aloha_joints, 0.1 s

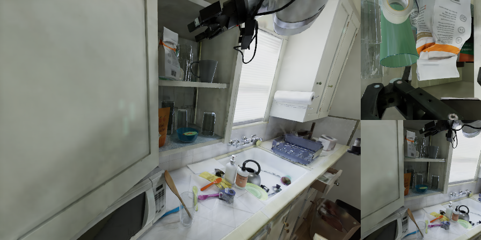R joints 18 -17 -9 -93 19 143 -22, 619 105 820, 87 35 -36, -37 93 1, 88. Camera 299 494 646, 65 -71 -27, -73 -68 5
[0.311, -0.304, -0.165, -1.624, 0.334, 2.497, -0.390, 1.00]

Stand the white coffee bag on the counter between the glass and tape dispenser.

[0.326, -0.231, -0.185, -1.522, 0.365, 2.479, -0.417, 1.00]
